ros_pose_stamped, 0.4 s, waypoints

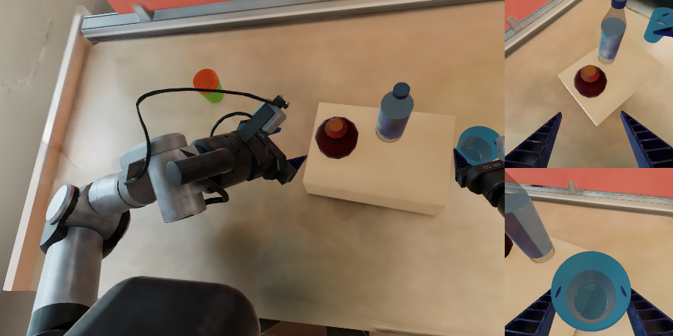R 448 -431 219, 83 24 -51, 27 -96 -1, 74. L 419 -64 331, 48 -52 -71, -74 -67 0, 80. Camera 159 -167 993, 29 25 -92, 7 -97 -24
right_pose: {position: {x: 0.4476, y: -0.4310, z: 0.2189}, orientation: {x: -0.860, y: -0.117, z: -0.492, w: 0.072}}
right_gripper: {position: 0.0742}
left_pose: {position: {x: 0.4189, y: -0.0638, z: 0.3308}, orientation: {x: 0.845, y: -0.373, z: 0.351, w: 0.153}}
left_gripper: {position: 0.0801}

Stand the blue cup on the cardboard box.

right_pose: {position: {x: 0.4416, y: -0.4104, z: 0.2531}, orientation: {x: -0.851, y: -0.154, z: -0.494, w: 0.090}}
right_gripper: {position: 0.0676}
left_pose: {position: {x: 0.4189, y: -0.0638, z: 0.3308}, orientation: {x: 0.845, y: -0.376, z: 0.349, w: 0.152}}
left_gripper: {position: 0.0809}
